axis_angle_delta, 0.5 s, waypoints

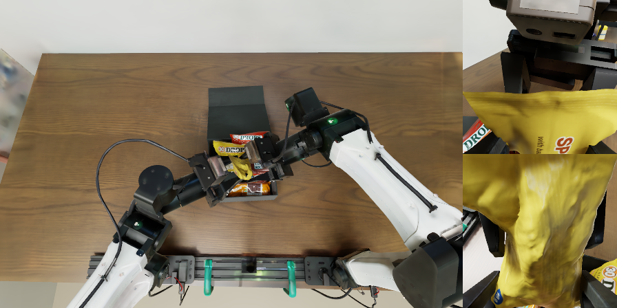R 234 11 221, -24 81 -53, 95 31 6, 54. L 226 33 255, 45 -88 -17, -89 -46 1, 42. Camera 68 38 792, 33 2 -94, 1 -100 -2

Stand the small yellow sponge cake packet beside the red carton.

right rotation: 0.69 -0.08 0.72 0.7; gripper: 7.4
left position: 0.1 0.0 0.2; rotation: -0.94 0.24 0.23 0.3; gripper: 4.0
